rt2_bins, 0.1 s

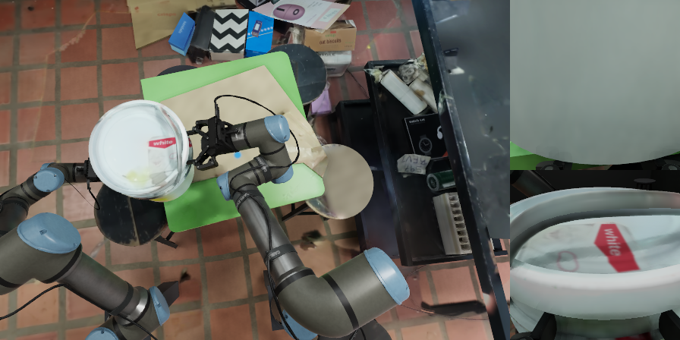R 562 1 337, 4 90 -43, 100 -4 0, 87. L 570 237 45, -4 -97 -23, -100 4 1, 61. Camera 296 -139 1227, 20 -7 -98, -11 -99 5

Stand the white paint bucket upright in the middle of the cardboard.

0 130 125 128 128 128 128 2 130 124 128 128 128 128 75
